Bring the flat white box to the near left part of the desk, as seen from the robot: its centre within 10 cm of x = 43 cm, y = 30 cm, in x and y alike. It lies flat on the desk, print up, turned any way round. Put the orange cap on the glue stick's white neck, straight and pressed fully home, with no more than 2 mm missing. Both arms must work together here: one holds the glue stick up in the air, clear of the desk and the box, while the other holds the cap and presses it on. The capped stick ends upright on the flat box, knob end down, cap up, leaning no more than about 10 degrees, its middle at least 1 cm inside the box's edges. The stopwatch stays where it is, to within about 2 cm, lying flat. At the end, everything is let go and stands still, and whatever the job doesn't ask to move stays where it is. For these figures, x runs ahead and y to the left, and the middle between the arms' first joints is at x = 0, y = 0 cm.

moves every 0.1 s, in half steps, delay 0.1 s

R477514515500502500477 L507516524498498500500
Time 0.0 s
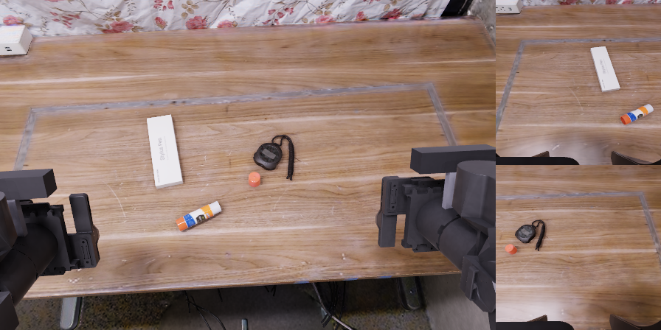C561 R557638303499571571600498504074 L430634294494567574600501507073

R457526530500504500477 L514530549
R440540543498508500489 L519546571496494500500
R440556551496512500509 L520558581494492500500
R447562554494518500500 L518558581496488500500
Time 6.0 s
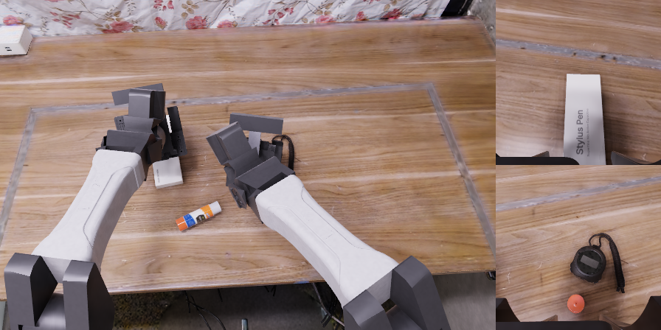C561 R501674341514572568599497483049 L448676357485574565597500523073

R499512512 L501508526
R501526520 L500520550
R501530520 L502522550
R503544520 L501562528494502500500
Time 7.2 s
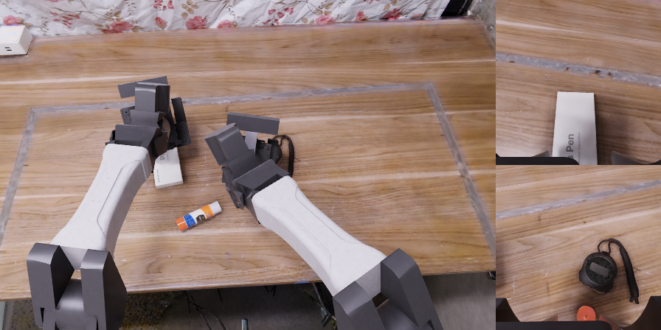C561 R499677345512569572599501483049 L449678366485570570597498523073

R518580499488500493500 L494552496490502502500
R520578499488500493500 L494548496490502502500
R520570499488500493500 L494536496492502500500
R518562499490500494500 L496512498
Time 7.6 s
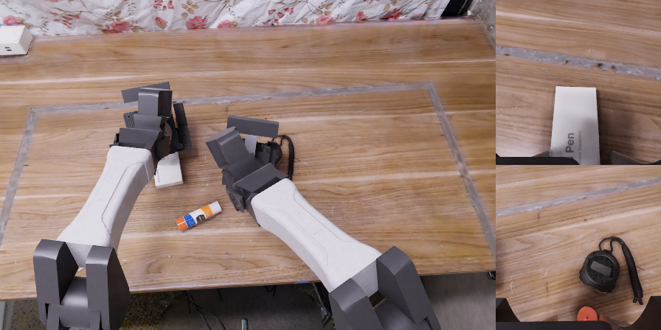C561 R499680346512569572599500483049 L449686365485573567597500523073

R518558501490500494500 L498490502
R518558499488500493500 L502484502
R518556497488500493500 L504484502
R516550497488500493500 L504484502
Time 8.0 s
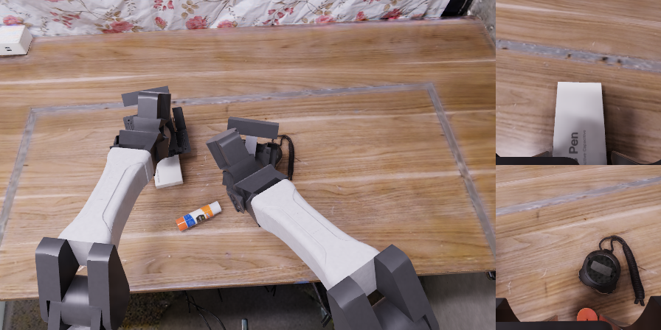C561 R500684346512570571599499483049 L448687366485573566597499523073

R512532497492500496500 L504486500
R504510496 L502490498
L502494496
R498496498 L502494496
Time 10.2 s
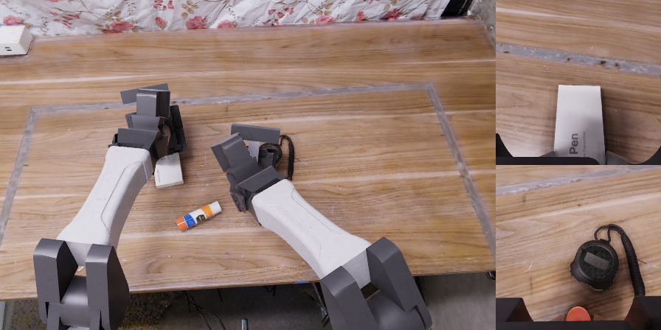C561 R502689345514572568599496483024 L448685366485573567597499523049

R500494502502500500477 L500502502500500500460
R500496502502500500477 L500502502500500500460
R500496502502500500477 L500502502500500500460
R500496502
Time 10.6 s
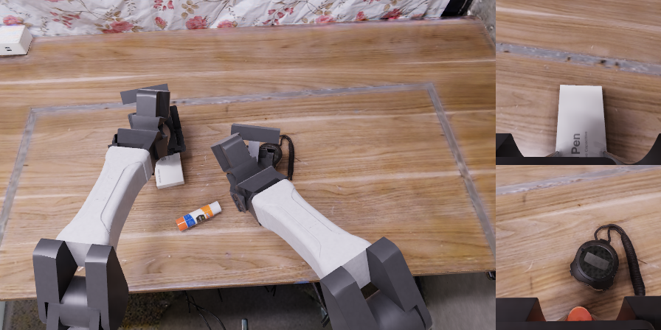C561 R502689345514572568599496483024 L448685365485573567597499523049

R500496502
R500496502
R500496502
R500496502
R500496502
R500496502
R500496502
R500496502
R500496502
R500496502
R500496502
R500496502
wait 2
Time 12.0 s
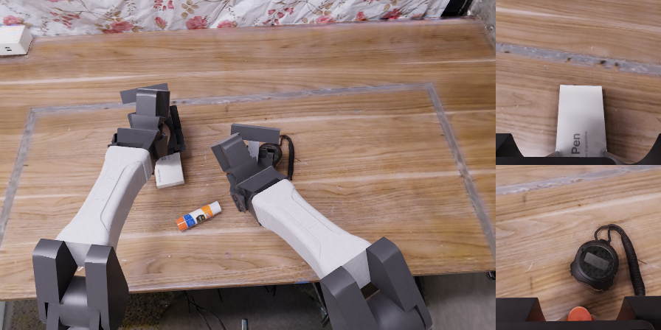C561 R501688345514572568599496483024 L448684366485573567597499523049

L500504500
L500506500
L500506500
L500506500
L500506500
L500506500
L500506500
L500504500
L500504500
L500504500
L500504500
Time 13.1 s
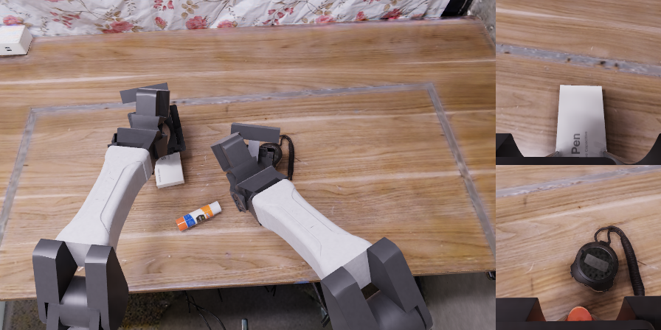C561 R501688346514572568599497483024 L448684366485573567597499523049

L500504500
R502484500500500500505 L496480490500500502505
R500466500 L495454482498498502500
R502444498500498502500 L488430457
R502426494 L481404435
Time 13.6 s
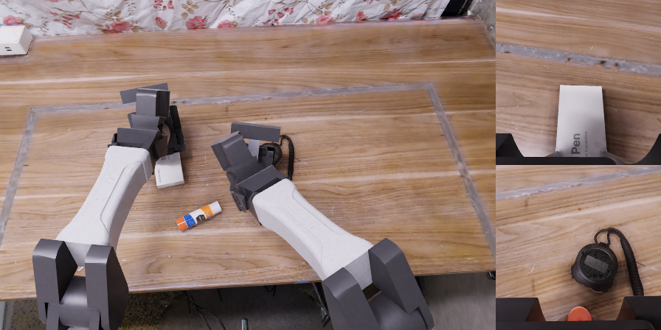C561 R501685346514571569599497483024 L448685365485574566597499523049

R509428484502488506500 L476402413
R511438474502482510500 L472406413504498500500
R518460463499476512500 L470426417508496500500
R511488476498480510500 L474446455512496499500
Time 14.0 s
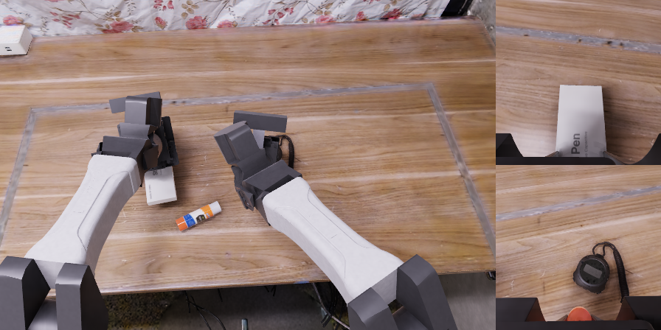C561 R503671343507568573599502489024 L446676348484577561597502523049

R509504480499476512500 L472458457512496499500
R505508478501474516500 L470458453514496499500
R507502470501470518500 L465456432514496499500
R501492484503476516500 L472446457516498499500
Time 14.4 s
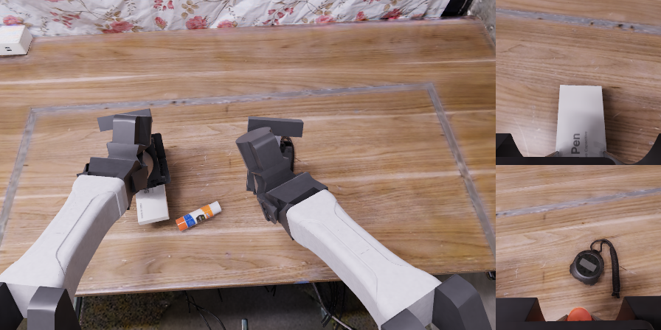C561 R507672338497569573600506498024 L442678336483579559597502524050

R494480490507474518500 L474442463520498499500
R495482486509472518500 L474446461520498499500
R501490474507468520500 L471456433516498501500
R501496482503474514500 L474460453514498501500
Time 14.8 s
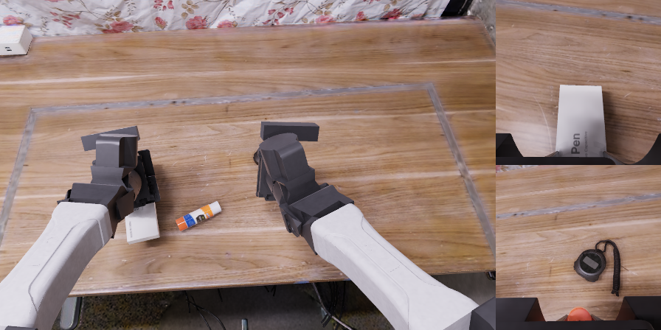C561 R508667335484564575599514509024 L438675326482578560597502526050

R499492482505472516500 L474472457514498501500
R497488478507470518500 L474484457516498499500
R501490468505468518500 L473498441512498499500
R499494478503474514500 L478490461512498501500
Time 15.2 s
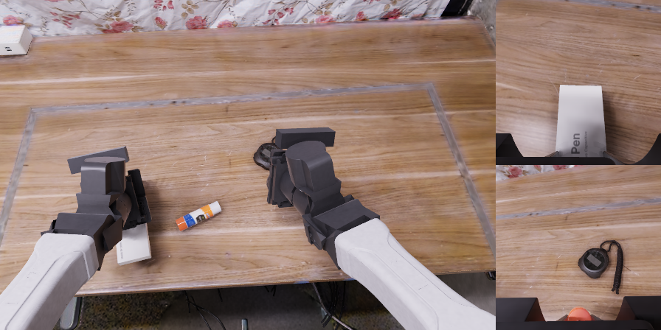C561 R510665331472560575596520519024 L435677316482578560596502527050

R499490480505472516500 L486494489514500501500
R497492474505470518500 L492498506518500499500
R501496468503470516500 L492506504516500499500
R501496476503474514500 L492504500512500499500
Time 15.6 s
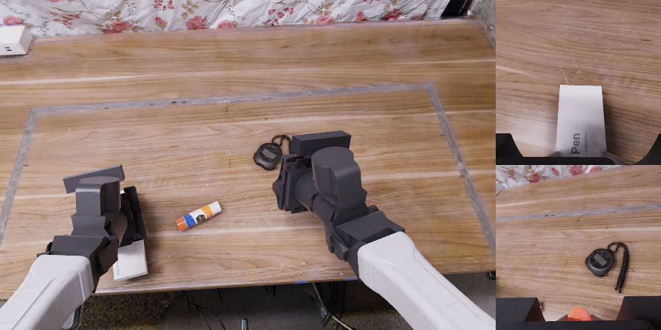C561 R512662328461555574592526529024 L434681312482577561596502527050

R495494478503474514500 L492496506512500501500
R495498478503476512500 L492492510512500501500
R497502476501478512500 L492496508512498501500
R499502478502480510500 L492502502508498500500
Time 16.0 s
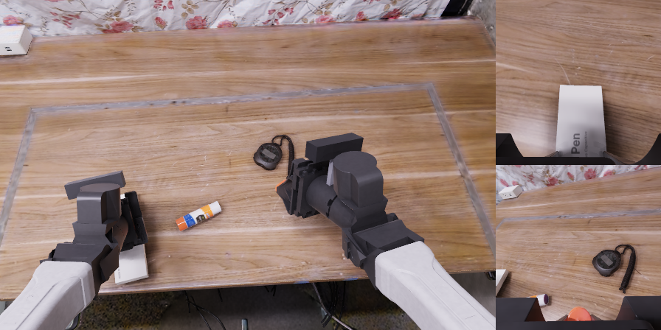C561 R513659326452550572588530538024 L434682313482576563596501526050

R499502480502480510500 L490506500506498500500
R499500480502480510500 L490506500506498500500
R499502482500482510500 L492508500506498500500
R497506484498486508500 L492506500
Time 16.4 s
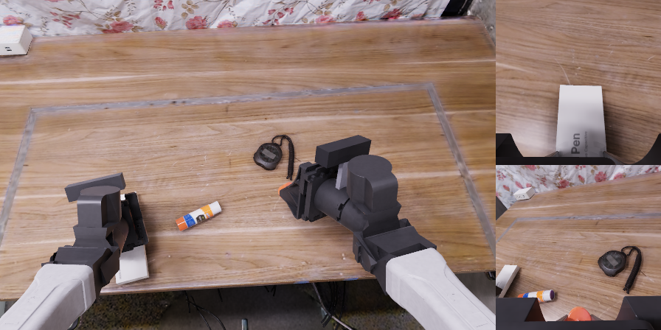C561 R514658324445546570584533544024 L434683312482575564596501526050

R495510488498490504500 L492504500
R494514490496492504500 L492502500
R494514492496494502500 L492502500
R496514492496494502500 L492504498
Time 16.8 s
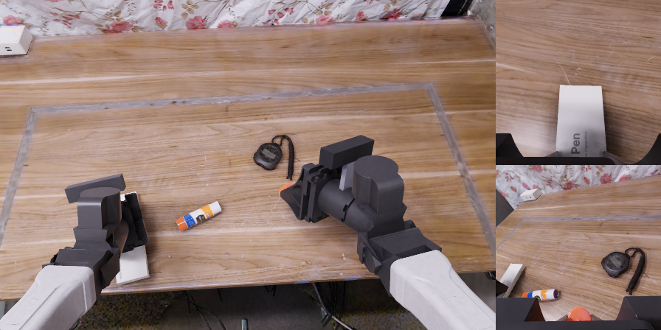C561 R514657323443545569582533546024 L434683313482574564596500526050

R496514492496494502500 L492502498
R496514492496496502500 L496500498
R500512496 L498496500
R500510500 L500496502
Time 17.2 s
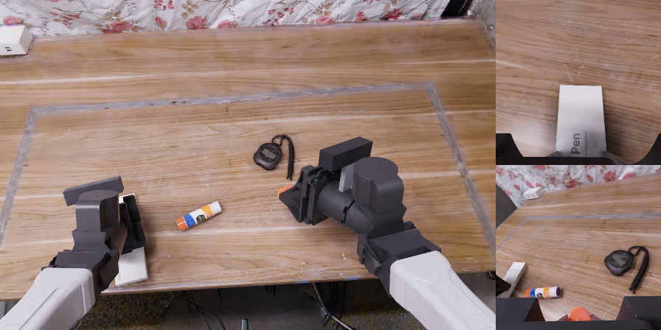C561 R513658322441545567581535548024 L433684312482574564596500527050

R502508502 L500496502
R500508502 L500496500
R500508502
R500508500
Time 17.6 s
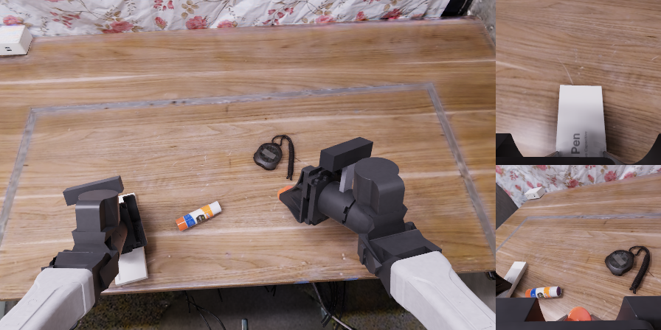C561 R513658322441545567581535548024 L433684312482574565596500527050

R500508500
R500508500
R500508500
R500508500
R500506500 L500496500
R500504500
L500496500
L500496500
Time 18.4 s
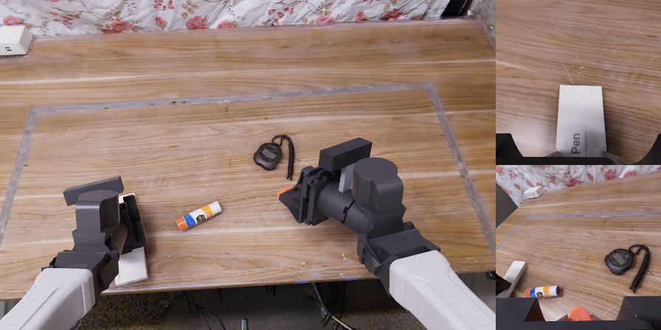C561 R513658322441545567581535548024 L433684312482574565596500527050

L500496500
hold
hold
hold
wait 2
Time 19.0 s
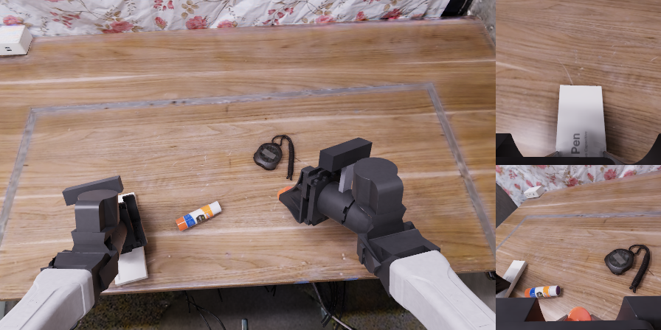C561 R513658322441545567581535548024 L433684312482574565596500527050

hold
L500500500500500500525
L500500500500500500525
L500502500500500500517
hold
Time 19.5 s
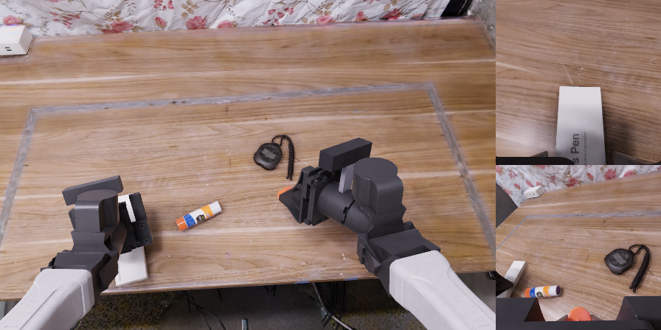C561 R513658322441545567581535548024 L433684312482573565596500527075

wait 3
L500484500
L500466500
L504442500498504500500
L506422500498506500500
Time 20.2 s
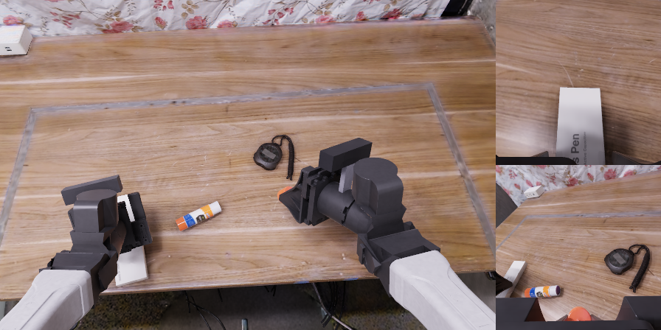C561 R513658322441545567581535548024 L433681312482573566596500527075

L520428507498520500500
L532446507498534500500
L542478502494546500500
L548498498492552500500
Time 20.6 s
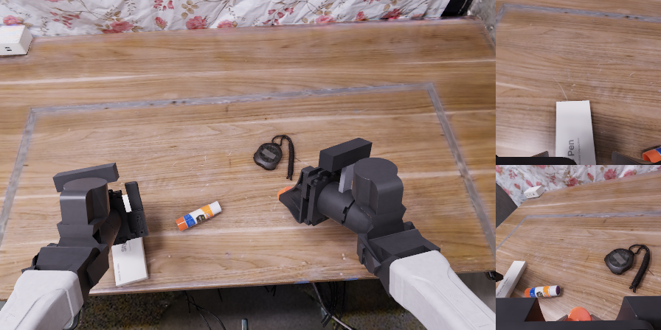C561 R513658322441545567581535548024 L435672314489571570599499515075

L552500500494556500500
L554498504496556500500
L554498506496556500500
L556498511498558500500
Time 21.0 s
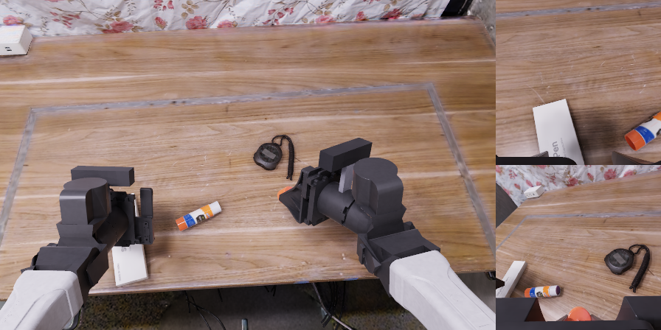C561 R513658322441545567581535548024 L441672314507572569600499490075

L557500513498558500500
L558506511496558500500
L558514507492558500500
L558518503490558500500
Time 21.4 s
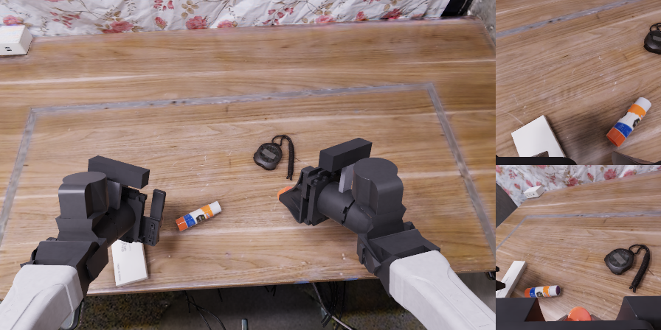C561 R513658322441545567581535548024 L448670317525569568594500465075

L558518501492558500500
L558518499492558500500
L560518497492560500500
L562518497492560500500
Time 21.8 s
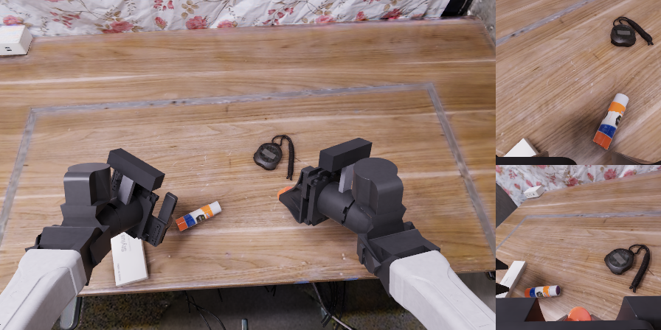C561 R513658322441545567581535548024 L454670318542569559581501442074

L560518495492558500500
L556518491490552500500
L549518488490544502500
L537518488488532501500
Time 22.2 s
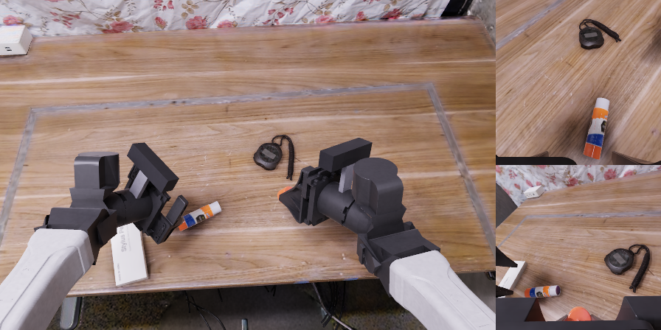C561 R513658322441545567581535548024 L459670320553568550567502426074

L533520487488526499500
L531520487488526499500
L533520489488528499500
L536518492490528500500
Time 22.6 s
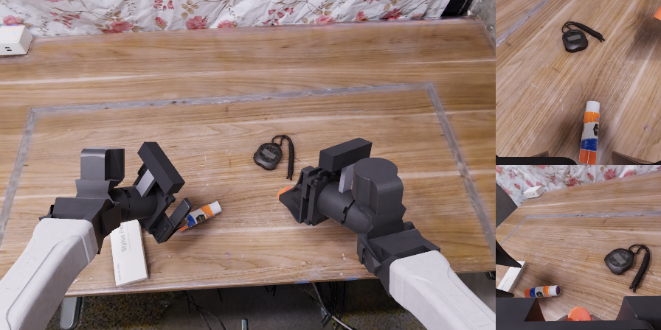C561 R513658322441545567581535548024 L462670320559569542556502417074

L532518491490524500500
L527518487490518500500
L521518489488512501500
L517518489488508501500
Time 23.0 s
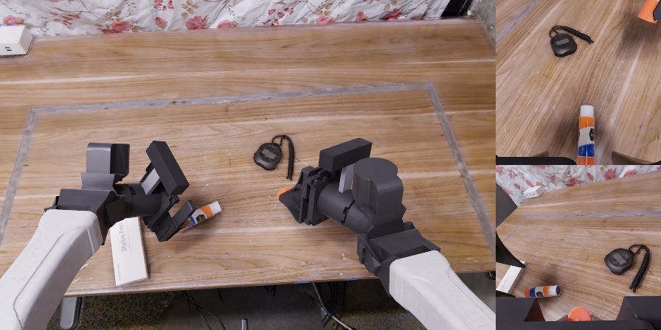C561 R513658322441545567581535548024 L465671319563569537549503413074

L516518493488506499500
L516518493490506500500
L514516493490504500500
L508508492494502500500
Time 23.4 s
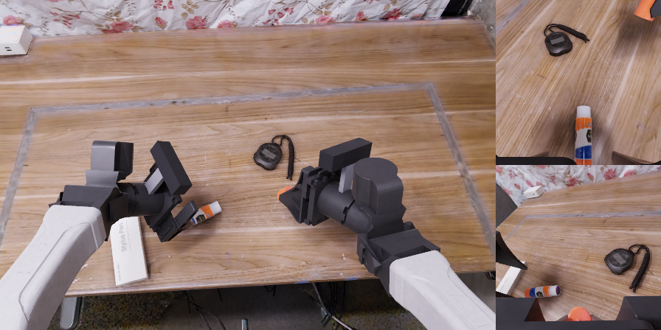C561 R513658322441545567581535548024 L466672319563570533547500412074

L502502498
hold
L498498504
L498498504
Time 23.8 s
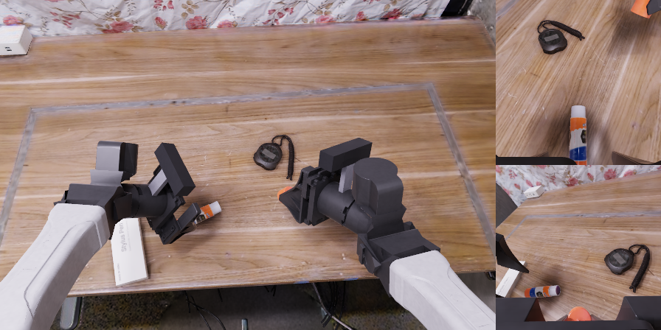C561 R513658322441545567581535548024 L467673318564570532546498411074

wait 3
L510520508500500500476
L519536513500500500476
L525546517502500500488
L523532517504500500509
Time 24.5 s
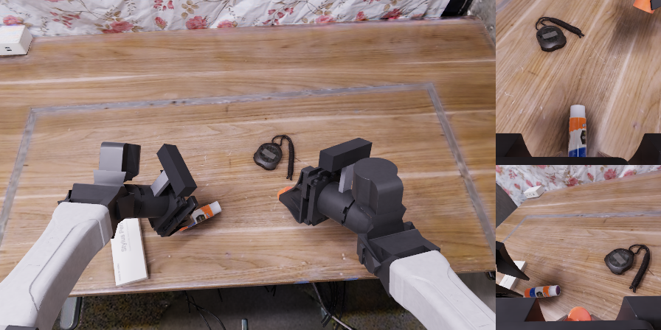C561 R513658322441545567581535548024 L468676318564571530546497411046

L515526517506498500500
L505526514506496500500
L501532512506496500500
L502536506
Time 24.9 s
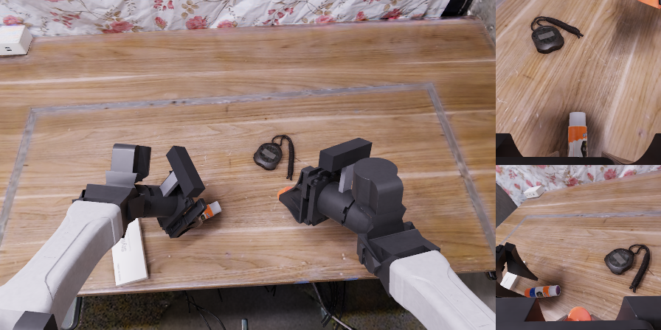C561 R513658322441545567581535548024 L470679320565570530545498411050

L500540500
L500540498
L502540498
L502538498
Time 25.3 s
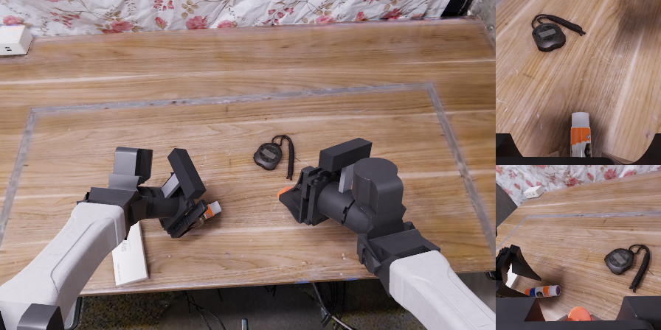C561 R513658322441546567581535547024 L470682321565570531545499411050

L502532496
L500526496
L500522494
L500520494
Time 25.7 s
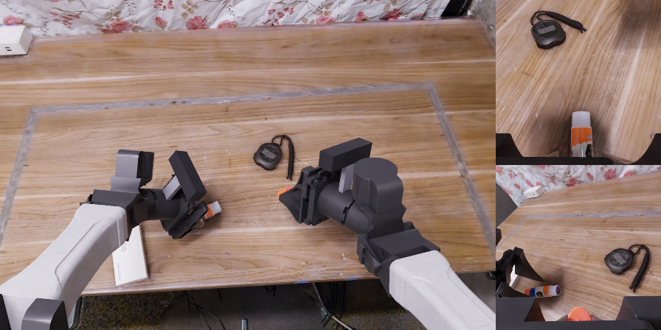C561 R513658322441546567581535547024 L471684321565569532545499411050

L500520494
L500520492
L500518494
L500510500
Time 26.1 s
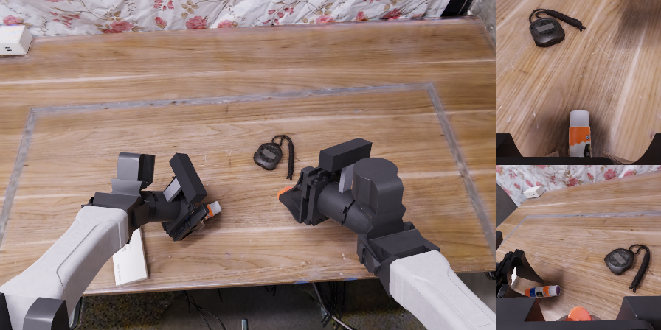C561 R513658322441546567581535547024 L471685320565569531545498411050

L498504504
L496502504
L496502502
L496502500
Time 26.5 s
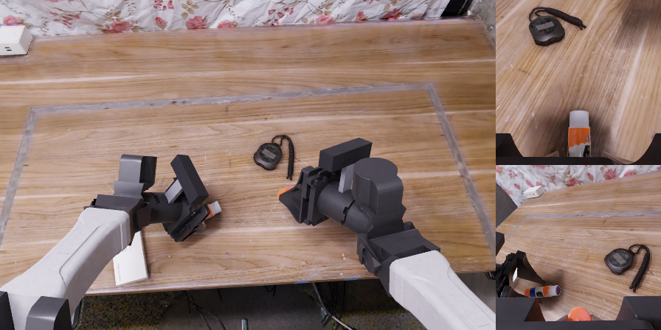C561 R513658322441546567581535547024 L471686321564569532546499411050

hold
hold
hold
L500500498498500500460
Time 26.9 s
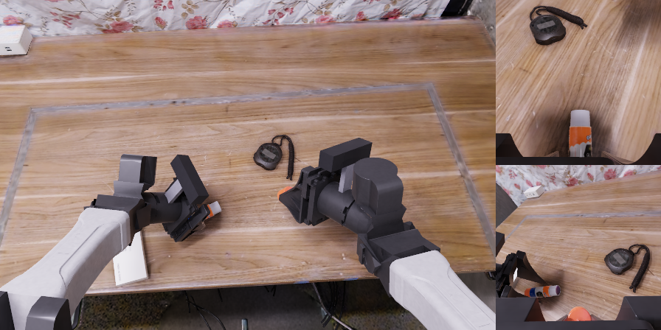C561 R513658322441546567581535547024 L471686321564570532546499411050

L500500498498500500460
L500500498498500500463
L500500498498500500477
L500500498498500500477
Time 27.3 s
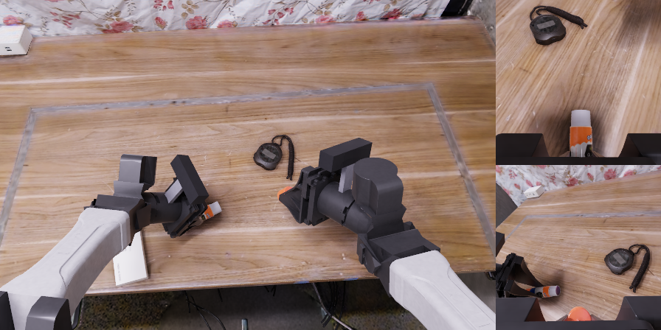C561 R513658322441546567581535547024 L471686321564570532546499411024

L500500498498500500477
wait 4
R506490490504488508490 L500480498
R511480478509476516490 L500460498
R515470469515466523490 L504434494498502496490
R514456465521460527490 L510408496502504492490
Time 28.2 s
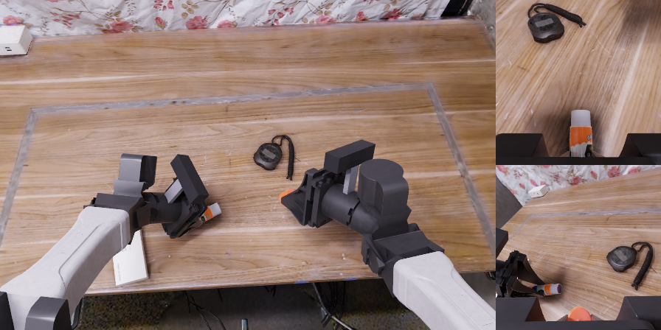C561 R515660320436543563576540550024 L471685319563571530546496411024

R506438464529454527490 L529406487505512476490
R500428462533450530490 L547408476508518460490
R502426460535450530490 L562416467510524448490
R504430456535450530490 L568428459509526442490
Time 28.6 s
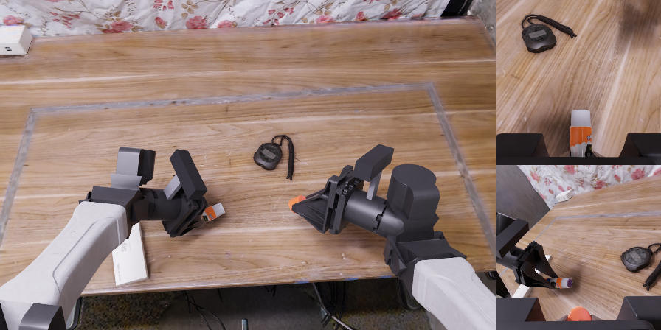C561 R518655315420529553560547565024 L475679316572565524541489409024

R506434454533450530490 L568438459511528440490
R506440452531450529490 L568436465515526439490
R488468457525458523490 L567430471517526437490
R470494461519468517490 L567428473519526437490
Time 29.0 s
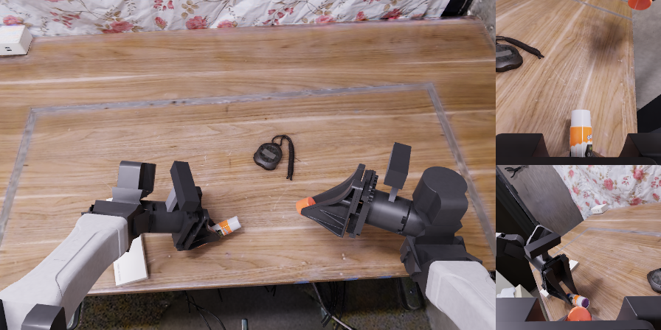C561 R519648310408510539539545580024 L483679308588546514527475407023

R463506470514478509490 L567424475521528435490
R465504480514486505490 L563428477521526439490
R472494489514490503490 L551436480520524451490
R482494493512494503490 L547440488520520461490
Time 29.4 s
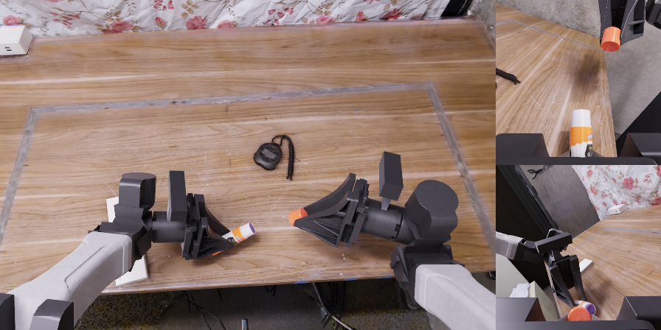C561 R514650307405506532531545584024 L490675304597522508514471405023

R486498497508496500490 L540444494519518471490
R486502495506496500490 L534450492517516477490
R486502495506496500490 L531456489515514481490
R488504495506496500490 L525464487513512483490
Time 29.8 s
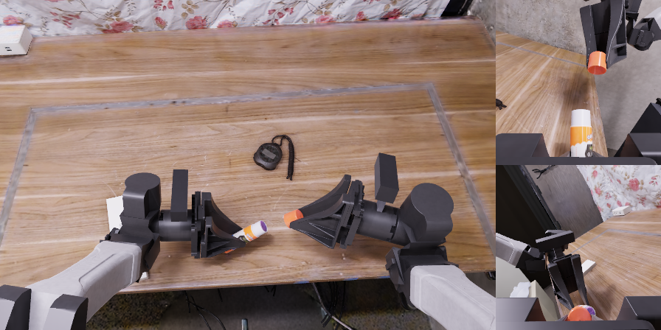C561 R513650306405505531530543585024 L496670304599511504507473404023

R490502498 L521470485511512484490
R490502498 L519472485511510486490
R490500498 L519470485511512486490
R490502498 L517472483513510489490
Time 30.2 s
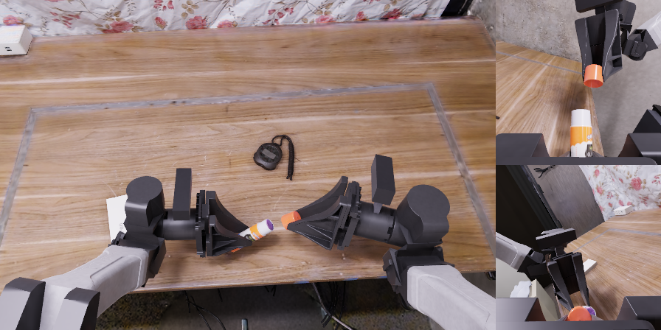C561 R512651306405504530529543586024 L498669304600506503504473404023

R492500500 L511476484512510491490
R494500500 L505480484510508494490
R496498500 L503482486510508496490
R496498500 L503486486510508496490
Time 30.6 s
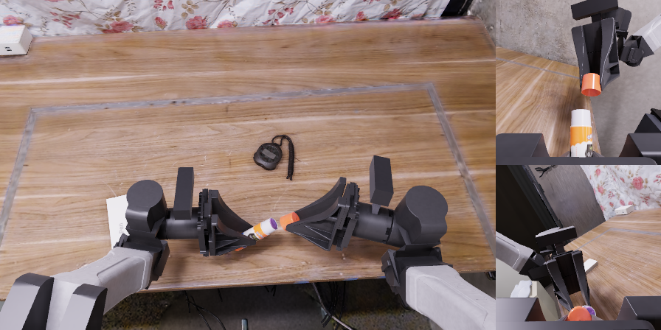C561 R512651306405504529528542586024 L499667304600504502503473404023

R496498502 L503486486510508496490
L503486486510508496490
L500488490508506498490
L500490494506502498490
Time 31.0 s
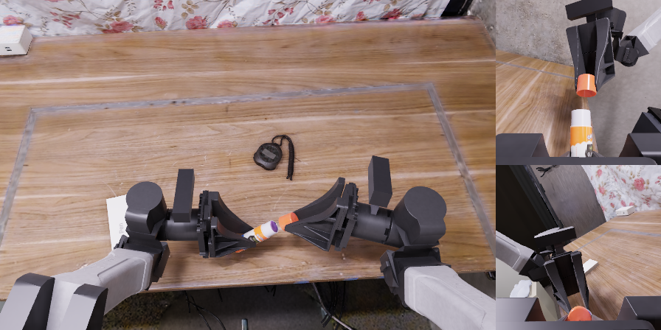C561 R511651305404504529528542587024 L500667302600502499499475403023

L500490500
L500490500
L500490502
L500492502
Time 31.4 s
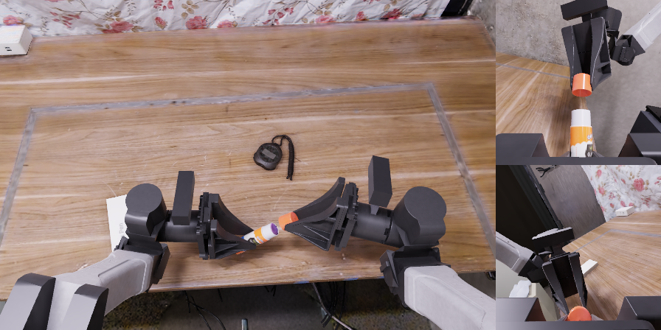C561 R511651306404504529528541587024 L500667302600502498499477403023

L500492502
L500492502
L500492502
L500494502
hold
